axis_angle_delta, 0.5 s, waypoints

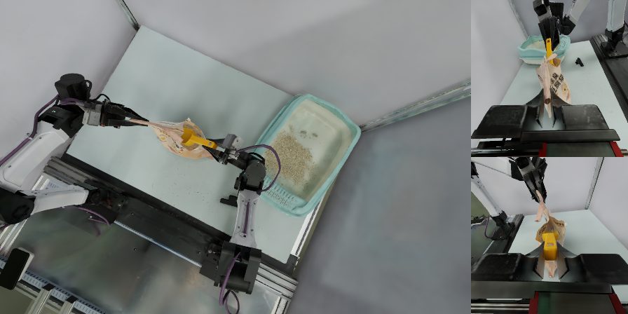R 381 -43 247, 3 100 7, 100 -2 -8, 21. L 350 178 265, 18 -98 -5, -95 -16 -25, 10. Camera 313 -176 907, 11 4 -99, 44 -90 1

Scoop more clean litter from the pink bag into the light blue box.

right position: 0.3 -0.3 0.3; rotation: 0.15 -0.90 -0.40 0.9; gripper: 0.0
left position: 0.2 0.5 -0.1; rotation: -0.05 0.76 0.64 1.6; gripper: 0.0
